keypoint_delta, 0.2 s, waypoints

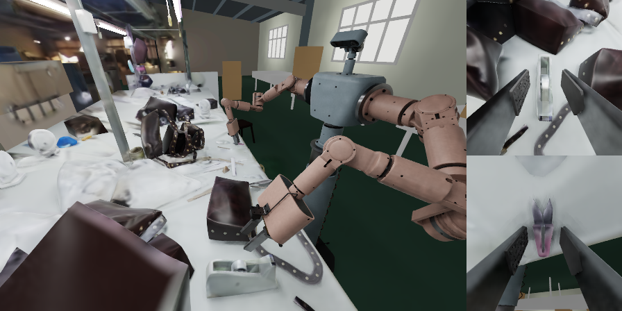R 28 637 1382, 25 97 -8, 31 0 95, 44. L 37 443 335, -60 80 -7, -12 0 99, 43. Camera 652, 0 48 88, 100 1 0

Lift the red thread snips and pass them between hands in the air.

R500500500513500543486500459 L500504500502500496501501505
